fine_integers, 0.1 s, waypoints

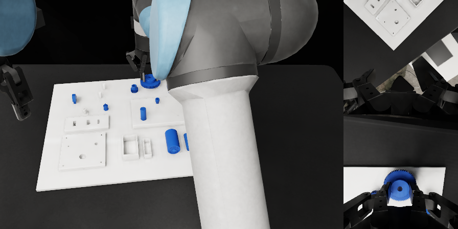R 718 14 42, -1 0 -100, 7 -100 0, 31. L 330 251 295, -1 2 -100, -68 -73 -1, 85. Camera -119 4 697, 71 -5 -70, -6 -100 1
71758,1407,4177,31383,1066,-107,3103,33025,25143,29501,-29082,11513,193,8493

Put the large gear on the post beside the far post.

71362,2634,6498,31381,1085,-60,40,33018,25146,29489,-29082,11513,198,8493
